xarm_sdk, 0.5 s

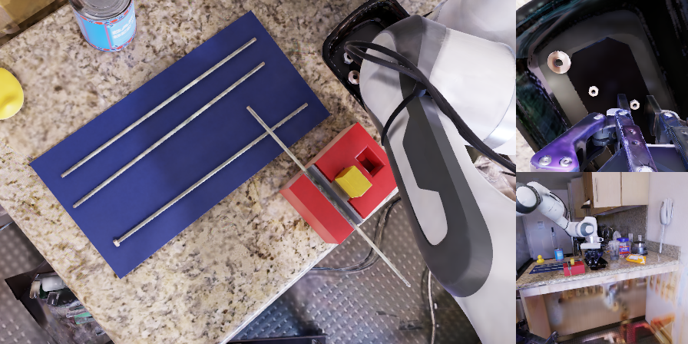R 653 -126 16, -1 0 -100, -27 96 1, 22. Camera 455 200 708, 10 -19 -98, -2 -98 19
arm.set_servo_cartesian([653.2, -126.4, 16.1, 179.6, -0.4, -164.2])
arm.set_gripper_position(209)

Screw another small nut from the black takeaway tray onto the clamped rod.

arm.set_servo_cartesian([652.8, -126.4, 16.1, 179.6, -0.5, -164.2])
arm.set_gripper_position(0)
